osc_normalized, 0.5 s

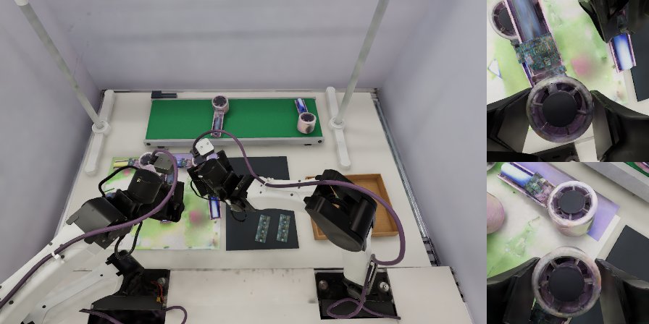R 310 110 68, 72 44 -55, 56 -83 7, 59. L 182 201 139, 63 -23 -74, -25 -96 9, 59. Camera -113 9 851, 52 0 -86, 2 -100 2

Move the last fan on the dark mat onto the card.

[-0.033, 0.113, -0.095, -0.012, -0.004, -0.002, 0.58, -0.079, 0.346, 0.020, -0.009, -0.003, 0.029, 0.57]
